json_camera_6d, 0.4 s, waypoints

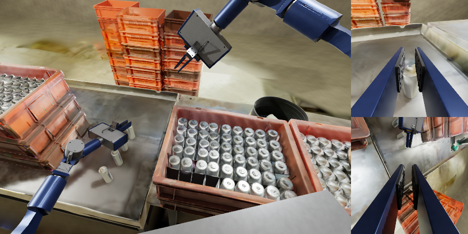R 14 -182 609, -58 45 68, -70 -70 -14, 9. L -247 36 862, 44 -39 81, 88 34 -32, 14. Base. Head -12 46. Camera 721, 1 -70 -71
{"right": {"position": [0.014, -0.182, 0.609], "rotation": [-0.413, 0.560, -0.718, -0.702, -0.699, -0.141], "gripper": 0.009}, "left": {"position": [-0.247, 0.036, 0.862], "rotation": [0.154, -0.857, -0.491, 0.885, 0.341, -0.318], "gripper": 0.014}, "base": [0.000, 0.000, 0.000], "head": [-0.201, 0.798]}

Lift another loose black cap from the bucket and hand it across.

{"right": {"position": [0.014, -0.182, 0.609], "rotation": [-0.409, 0.558, -0.722, -0.701, -0.699, -0.142], "gripper": 0.015}, "left": {"position": [-0.247, 0.034, 0.860], "rotation": [0.150, -0.856, -0.495, 0.880, 0.344, -0.327], "gripper": 0.029}, "base": [0.000, 0.000, 0.000], "head": [-0.200, 0.793]}
